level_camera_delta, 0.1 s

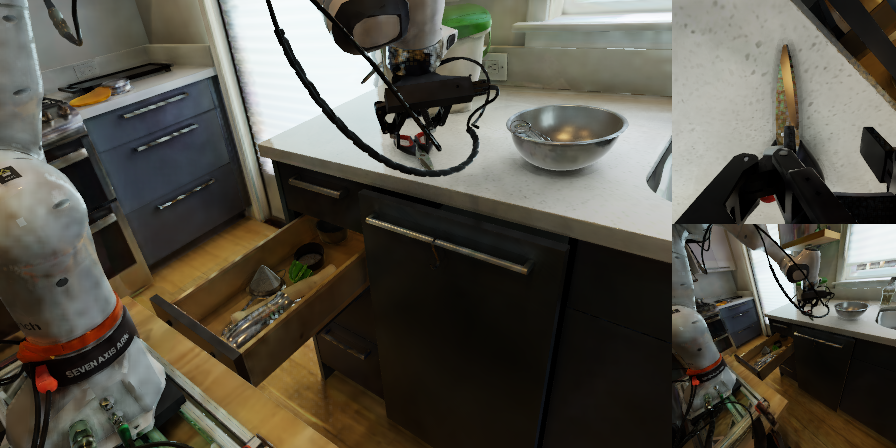R 103 334 830, -1 94 34, -100 0 -3, 53. Camera 399, -7 52 85, 99 14 0

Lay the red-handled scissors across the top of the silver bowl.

R505504507500500500501
